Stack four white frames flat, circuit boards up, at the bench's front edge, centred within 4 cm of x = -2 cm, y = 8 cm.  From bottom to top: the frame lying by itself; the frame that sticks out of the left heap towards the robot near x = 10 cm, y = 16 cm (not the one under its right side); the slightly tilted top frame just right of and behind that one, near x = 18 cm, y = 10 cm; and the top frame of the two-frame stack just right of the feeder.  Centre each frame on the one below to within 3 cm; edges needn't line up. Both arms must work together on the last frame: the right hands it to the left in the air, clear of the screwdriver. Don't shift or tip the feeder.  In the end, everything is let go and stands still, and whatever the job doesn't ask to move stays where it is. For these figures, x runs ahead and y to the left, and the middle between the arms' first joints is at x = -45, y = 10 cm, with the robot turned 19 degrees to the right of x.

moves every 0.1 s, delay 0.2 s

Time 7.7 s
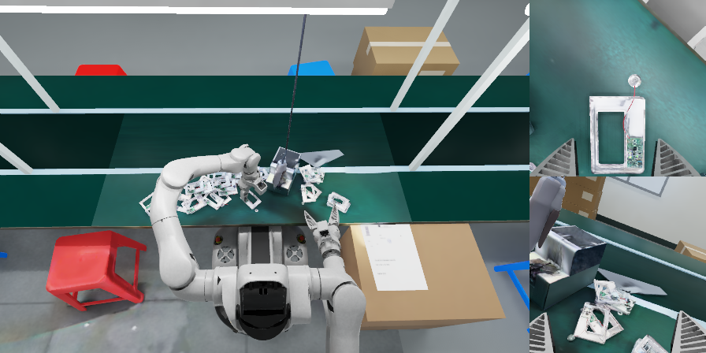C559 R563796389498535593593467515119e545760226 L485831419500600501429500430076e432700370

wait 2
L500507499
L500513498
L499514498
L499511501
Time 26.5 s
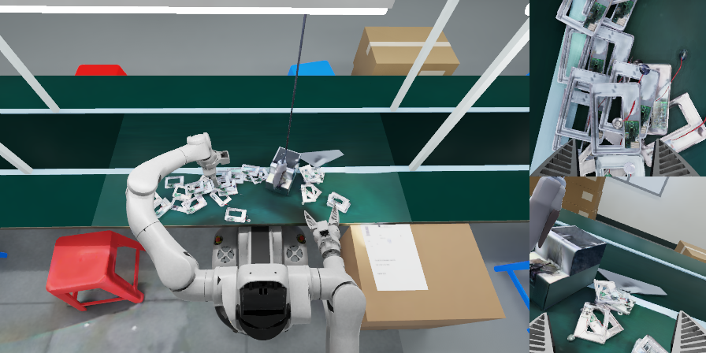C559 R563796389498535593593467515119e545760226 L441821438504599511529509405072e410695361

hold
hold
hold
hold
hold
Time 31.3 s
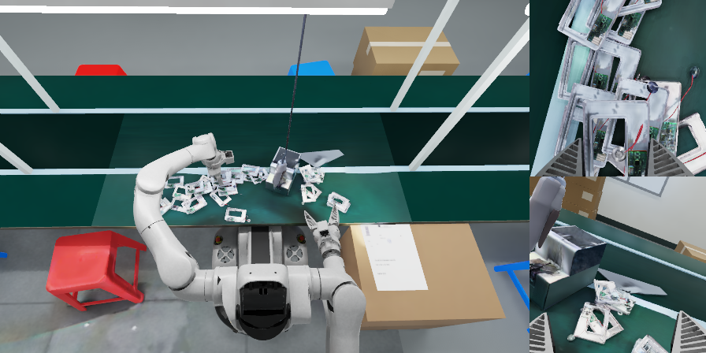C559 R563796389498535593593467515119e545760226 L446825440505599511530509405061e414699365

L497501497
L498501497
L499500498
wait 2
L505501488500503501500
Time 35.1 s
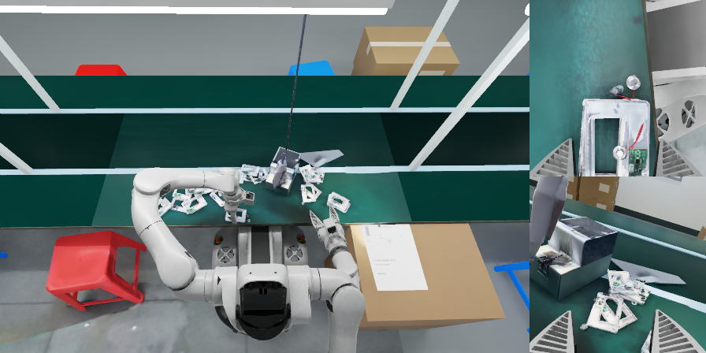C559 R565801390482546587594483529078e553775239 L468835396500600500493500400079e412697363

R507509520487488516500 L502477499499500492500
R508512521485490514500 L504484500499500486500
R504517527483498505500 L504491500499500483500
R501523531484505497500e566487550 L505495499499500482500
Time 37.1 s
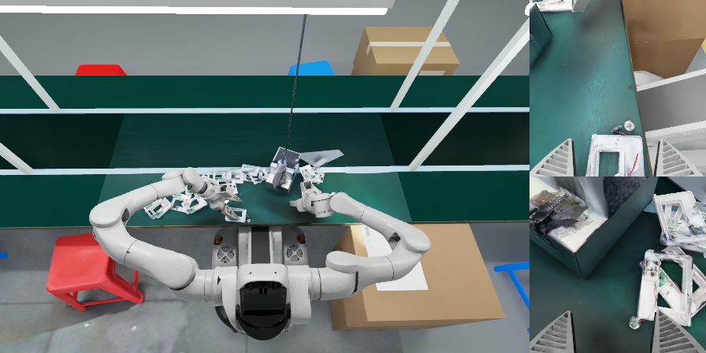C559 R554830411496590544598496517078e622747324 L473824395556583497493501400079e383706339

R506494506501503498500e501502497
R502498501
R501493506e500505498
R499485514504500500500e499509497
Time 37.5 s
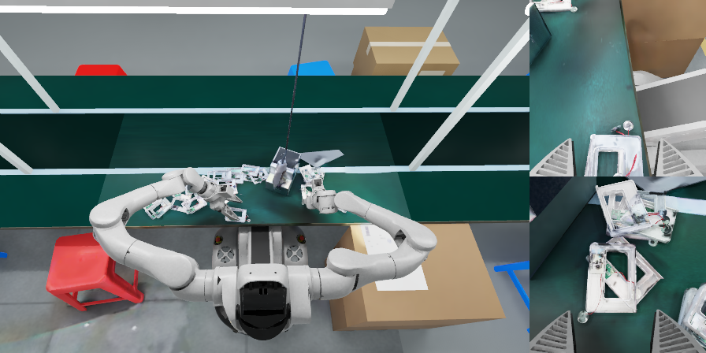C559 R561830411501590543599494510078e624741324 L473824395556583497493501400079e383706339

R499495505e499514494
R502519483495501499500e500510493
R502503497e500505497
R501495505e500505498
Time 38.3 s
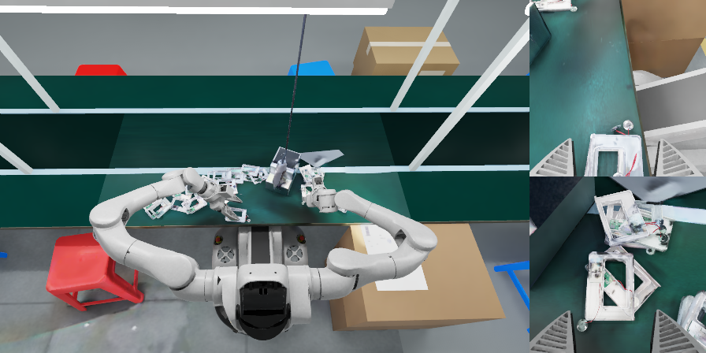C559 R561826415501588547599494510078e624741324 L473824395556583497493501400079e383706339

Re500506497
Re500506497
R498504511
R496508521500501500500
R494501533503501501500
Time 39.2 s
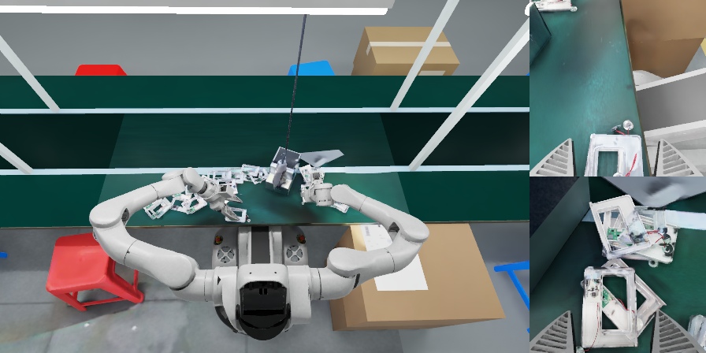C559 R560831425502589546600494507078e620743331 L473824395556583497493501400079e383706339

R498510503
R498510501
R498508501
R498507501
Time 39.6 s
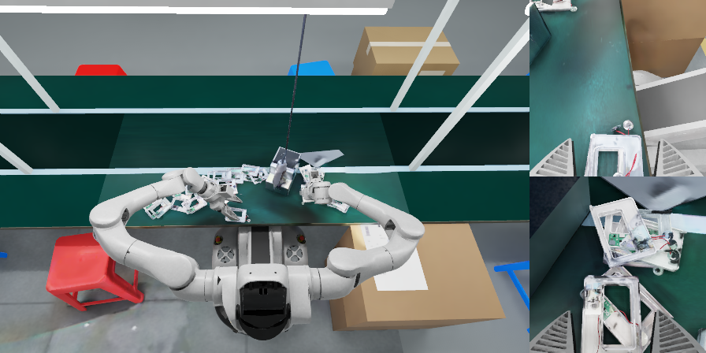C559 R560834427502588547600494508078e619745333 L473824395556583497493501400079e383706339

R498507502
R498508502
R498507501
R498505500e500496502
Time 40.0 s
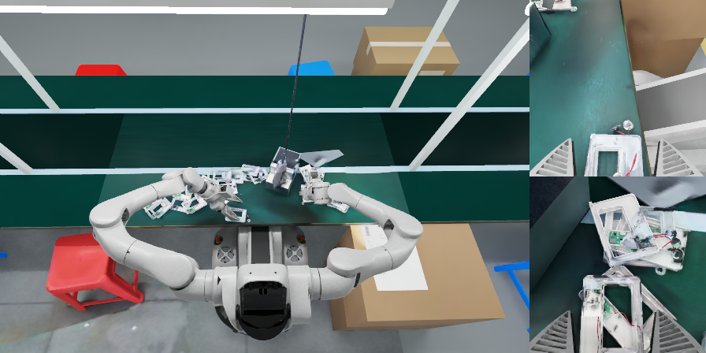C559 R560836428502589546600494508078e618746334 L473824395556583497493501400079e383706339

R499503500e501495502
R500500500500500500500
R500500500
R500498501
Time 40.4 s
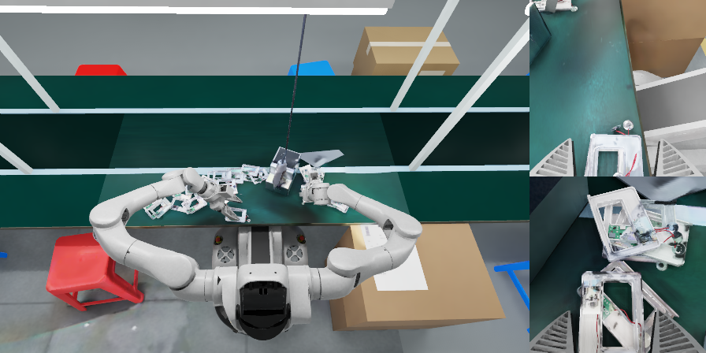C559 R560838427502589545600494508078e618746334 L473824395556583497493501400079e383706339

R499498502
R499498502
R499497502
R498497502
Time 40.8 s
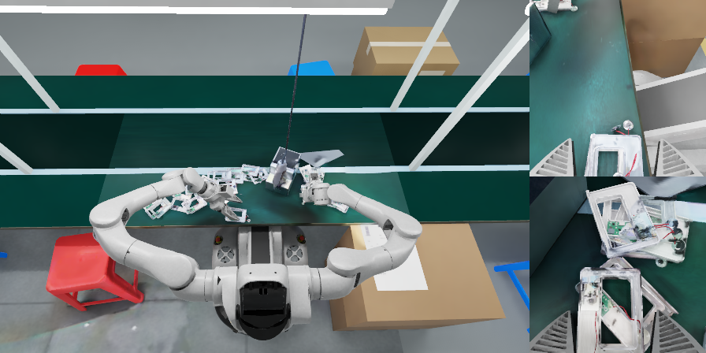C559 R560838427502589545600494508078e618746334 L473824395556583497493501400079e383706339

R496496505501500500495
R495496507501500500495
R496497506501500500495
R499498503500500500495
R500498502500500500495
R500499502500500500495
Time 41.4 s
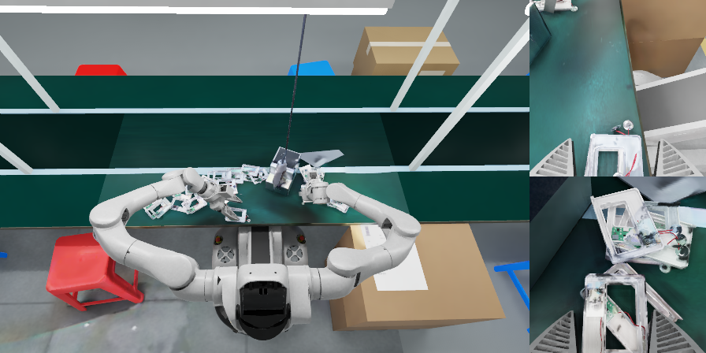C559 R559837428502589545600494508069e617746335 L473824395556583497493501400079e383706339

R500499501501500500495
R500499501501500500495
R500499501500500500495
R500500501500500500495
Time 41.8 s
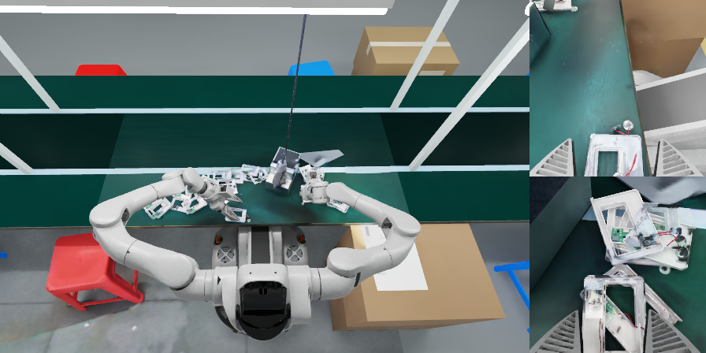C559 R559837428502589545599494508061e617746335 L473824395556583497493501400079e383706339

R500500501500500500495
R500500500500500500495
R500497496500500500495
R500494493500500500495
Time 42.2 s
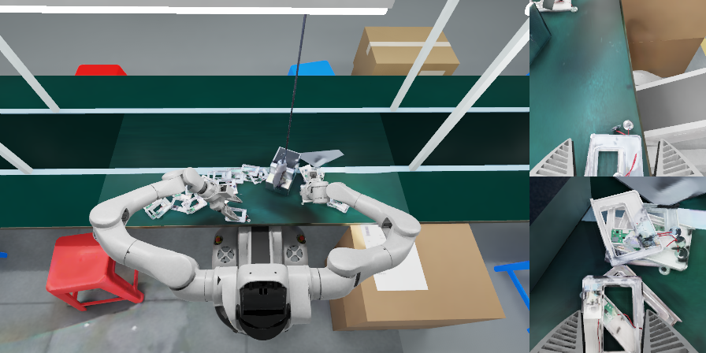C559 R559837428502589545599494508058e617746335 L473824395556583497493501400079e383706339

R501487488500501500508
R502481486
R502480487
R502482489e508482492
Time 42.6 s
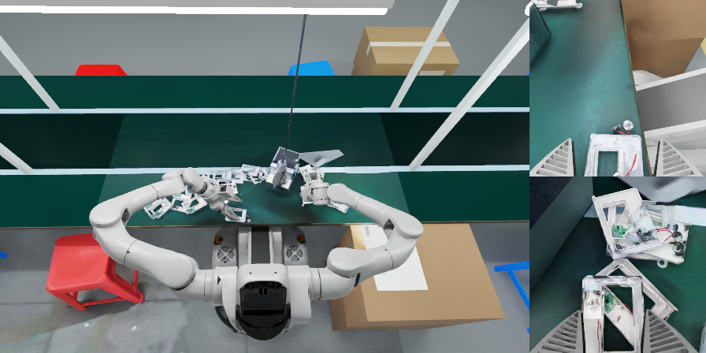C559 R559833424502589545600494508058e619744333 L473824395556583497493501400079e383706339

R502485498
R501489505
hold
R500501497
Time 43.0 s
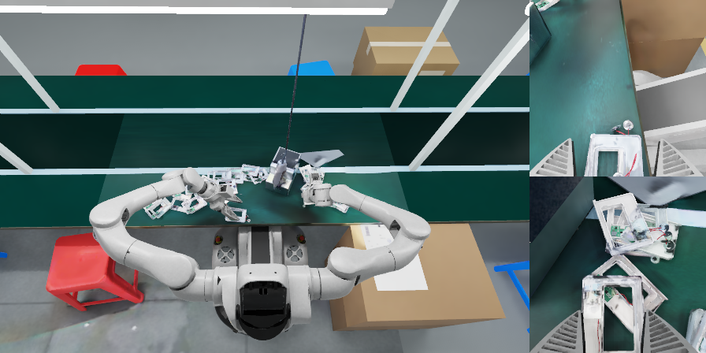C559 R559828422502589546600494508058e621739331 L473824395556583497493501400079e383706339

R500501498
hold
hold
hold
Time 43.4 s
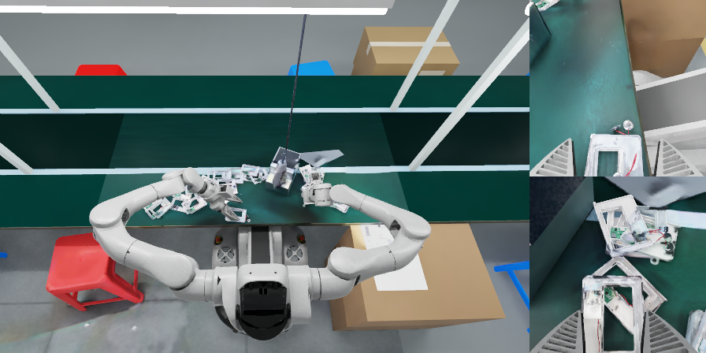C559 R559828421502589546600494507058e621739331 L473824395556583497493501400079e383706339

R497500492500495500500
R492498486500490500500
R487497477499483500500
R484496472499478500500
R482495469500475499500
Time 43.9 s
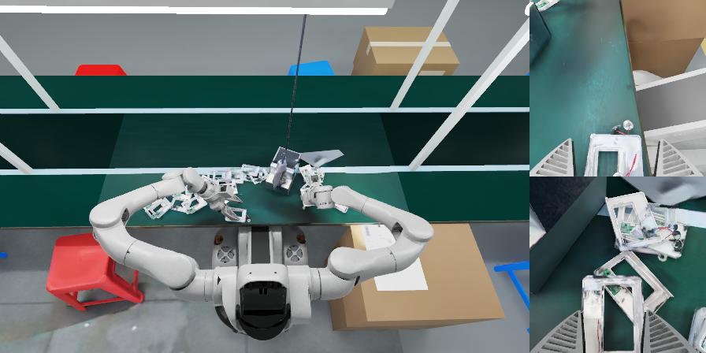C559 R556827416496589545598494521058e623738327 L473824395556583497493501400079e383706339

R479494468500474499500
R474495471499474499500
R470495477499474499500
R464496483500473499500
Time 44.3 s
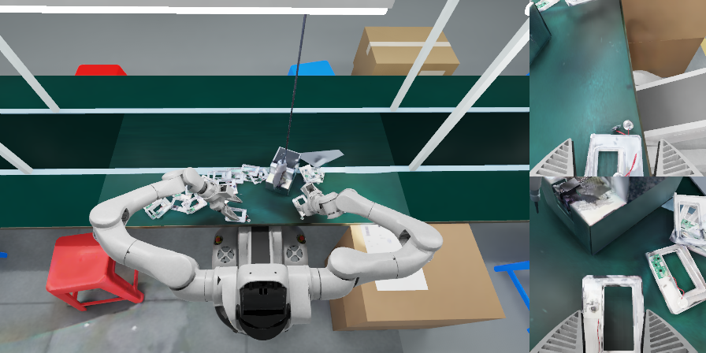C559 R547826403480589540584494554058e625735323 L473824395556583497493501400079e383706339

R459496486500473499500
R453497490499473500500
R450497494499472500500
R449497497500473499500
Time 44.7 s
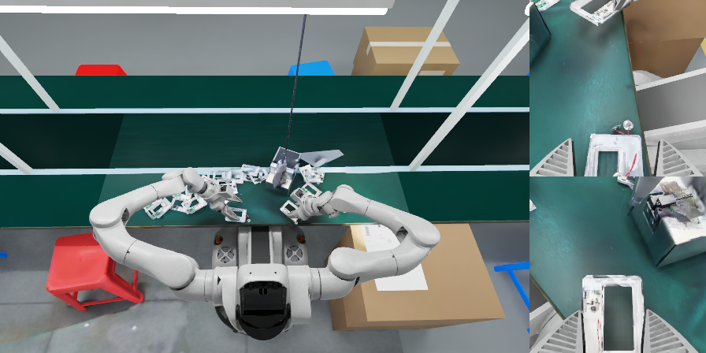C559 R530824397467590529557494582058e622736330 L473824395556583497493501400079e383706339

R448497498500473499500
R443497498500474499500e468510545
R440498496499477499500e462509546
R441501494498485500500
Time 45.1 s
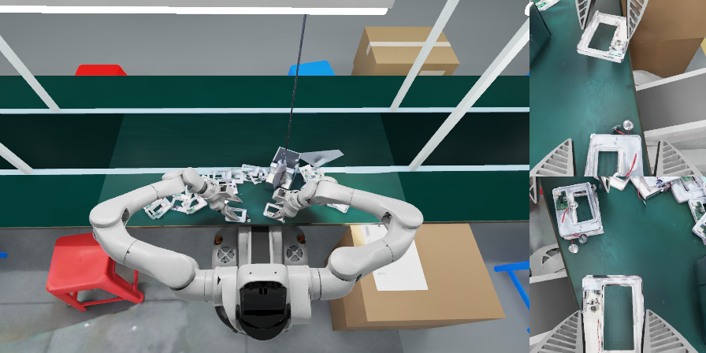C559 R509823397459590516522493597058e612738346 L473824395556583497493501400079e383706339

R446501497499492500500
R457500499500496500500
R466500498
R477502498
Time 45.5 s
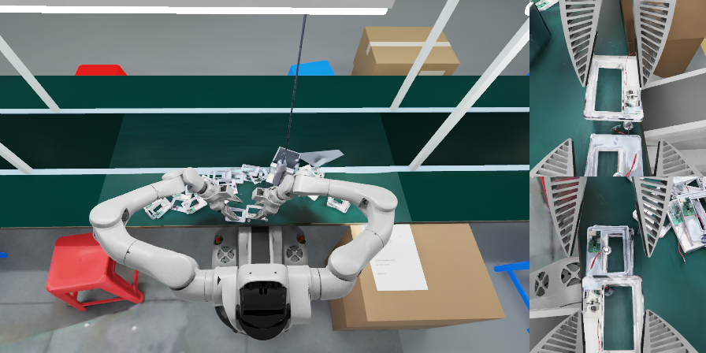C559 R488823395457590509508494600058e598741359 L473824395556583497493501400079e383706339

R484502498
R491501498e492491508
R494501499e496488506
R496496506
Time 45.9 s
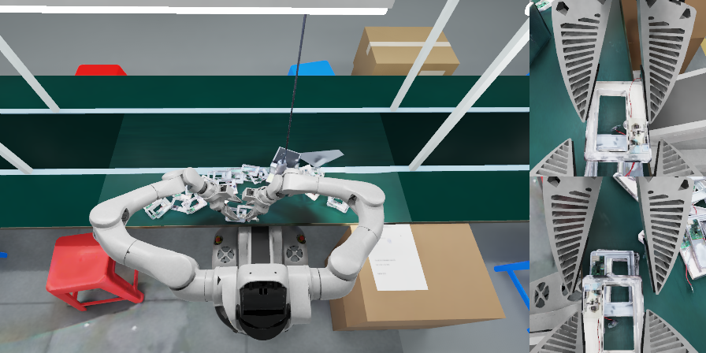C559 R482824393458590507507496600058e591742364 L473824395556583497493501400079e383706339

R498498503
hold
hold
L501500499500500500495
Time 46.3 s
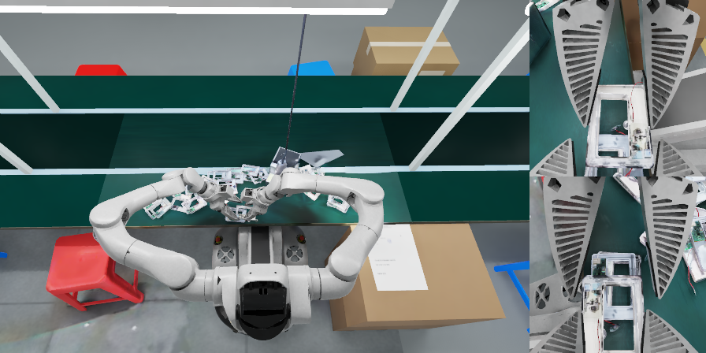C559 R481823394457590508508495600058e590740365 L473824395556583497493501400079e383706339

L502500497500500500495
L501500497500500500495
L500501499500500500495
L500501500500500501495
L500501500500500501495
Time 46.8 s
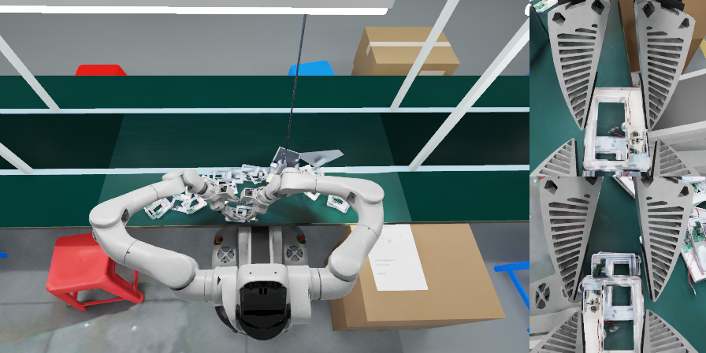C559 R480823394457590508507495600058e590740365 L474823394556583496493501400071e383706339

L499501500500499500495
L500500500500500500495
L500500500500500500495
L500500500500500500495
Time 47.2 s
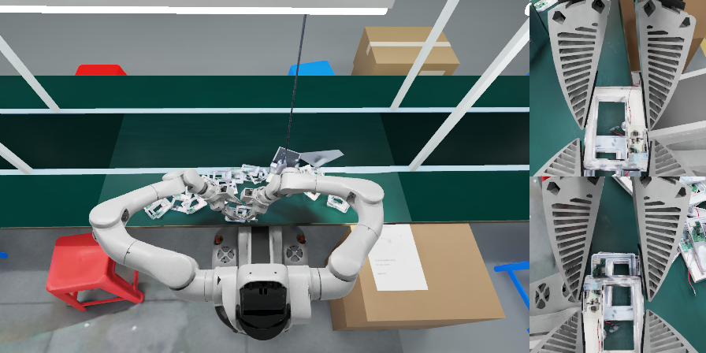C559 R480823395457590508508495600058e590740365 L474824394556583497493500400064e383706339

L500500500500500500495
L500500500500500500508
R500500499500500500528
R500499499500500500528
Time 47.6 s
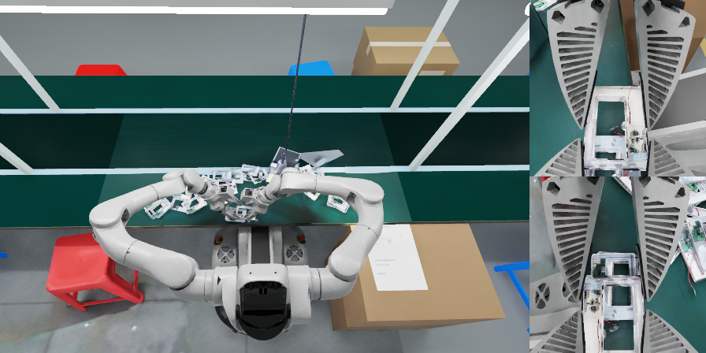C559 R480823395457590508508495600058e590740365 L474824394556583497493500400063e383706339

R501497500500500500516
R503495500e503488502 L499500500
R506488499e506483501 L490502501500500498500
R508481502 L482503503500500496500
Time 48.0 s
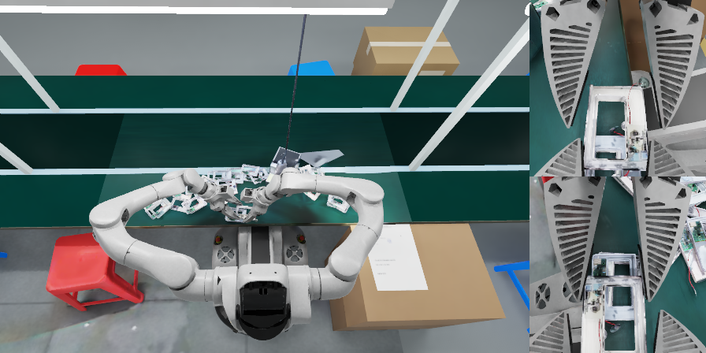C559 R481823393458590507507496600085e591738365 L474824394556583497493500400063e382707339

R515481501 L473508504500500495500
R521482500 L468511505500500494500
R526486500 L476515503499500496500
R528489502 L486519500500500498500
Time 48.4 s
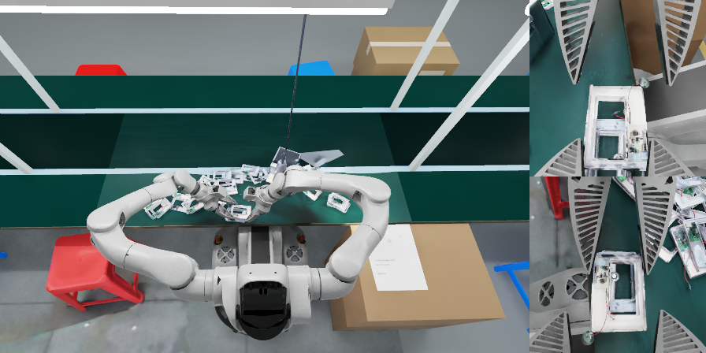C559 R486816393457590507507496600085e596733363 L464826396562579497493502400063e381710336

R528491501e522485484 L495516498
R526492500e521486484 L498513499
R520489503 L500509500
R517493501 L500507499
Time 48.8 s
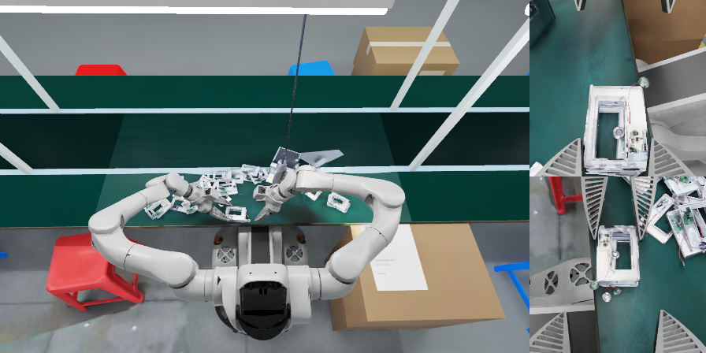C559 R496813393457590507507495600085e604729358 L461832396563578497493502400063e381713336

R512496500 L499504500
R508497500 L499503500
R504499500
Le502497503
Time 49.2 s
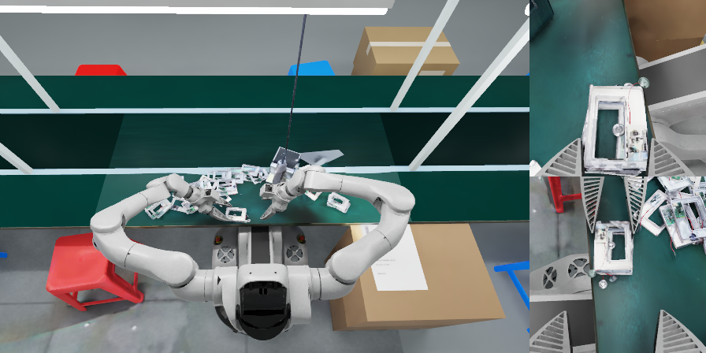C559 R501811393457590508508495600085e608727354 L461833396563578497493501400063e381713337

Le502497503
L501496504
L501499501
hold
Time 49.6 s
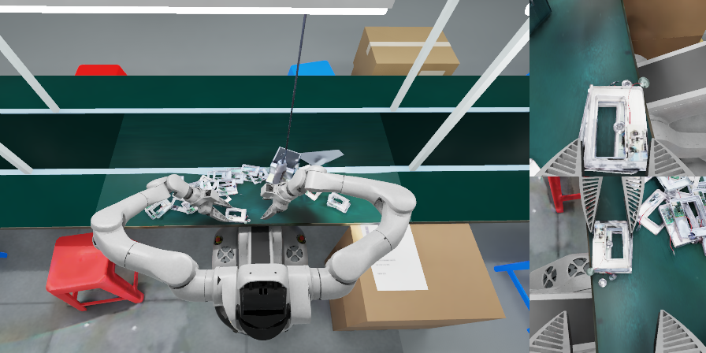C559 R501811393457590508508495600085e609727354 L461834396563578497493502400063e381713338

hold
hold
hold
L500500500499500500519
L499499500499500500519
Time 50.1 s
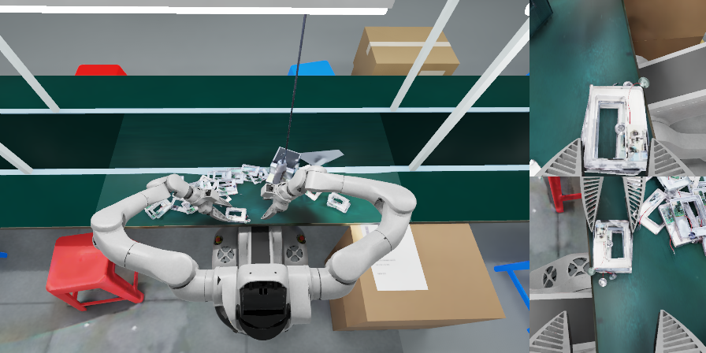C559 R502811393457590508508495600085e609727354 L461834396563578497493502400063e381713338

L494495499500500500511
L490490500
L482481500
L476475501
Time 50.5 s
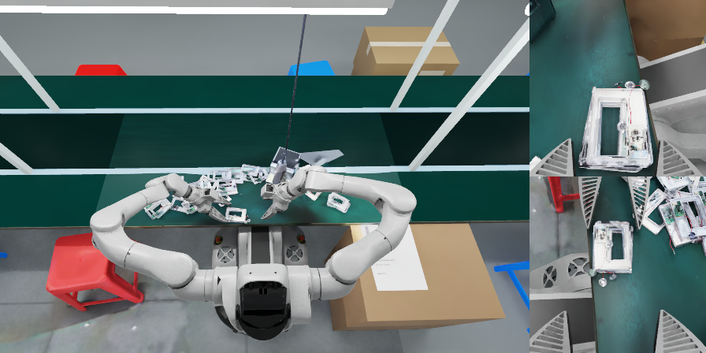C559 R502811393457590508508495600085e609727354 L459832397563577497494501400080e381712336

L476474503
L477475505
L483482504
L488488504
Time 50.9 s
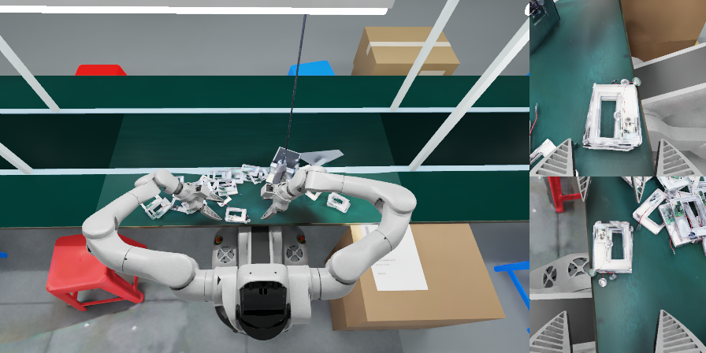C559 R502811393457590508508495600085e609727354 L450822396563577496493501400080e378710331

L493495502
L497498501e501495502
Le502495502
L500496504
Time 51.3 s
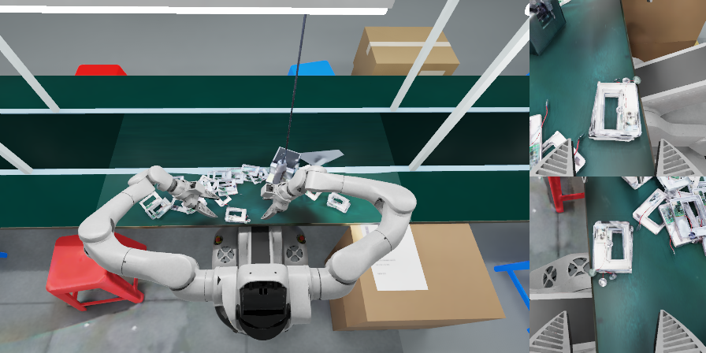C559 R502811393457590508508495600085e609727354 L447820396563578496493500400080e377708329

L500498503
hold
hold
hold
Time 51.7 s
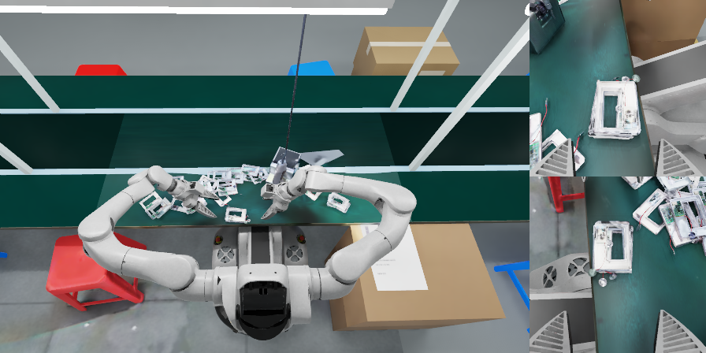C559 R502811393457590508508495600085e609727354 L447819397563578497493501400080e377707329

hold
hold
hold
hold
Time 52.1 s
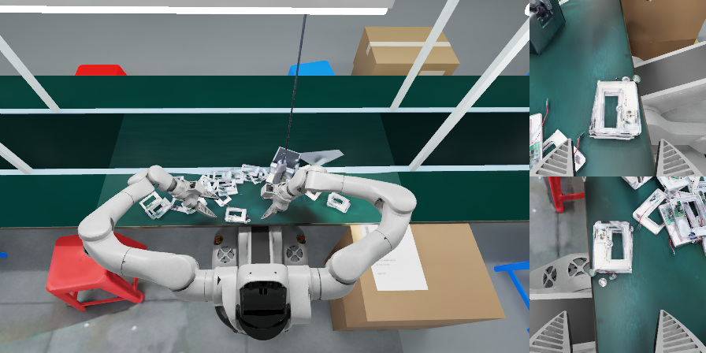C559 R502811393457590508508495600085e609727354 L447819397563578497493502400080e378707329

hold
hold
hold
hold
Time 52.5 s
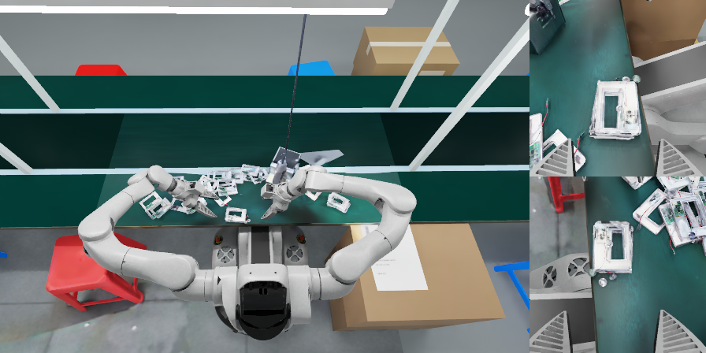C559 R502811393457590508508495600085e609727354 L447819397563578497493501400080e378707329

hold
hold
hold
hold
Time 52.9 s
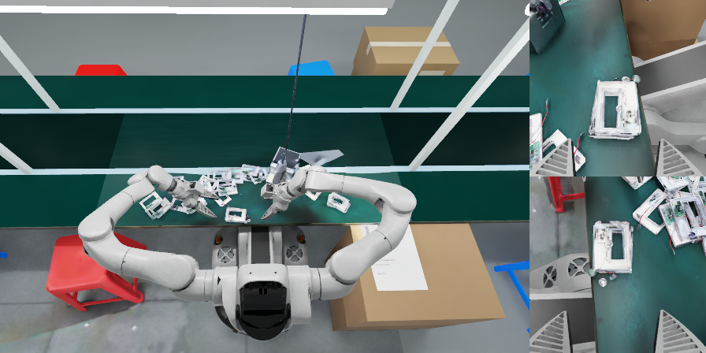C559 R502811393457590508508495600085e609727354 L447819397563578497493501400080e378707329

done
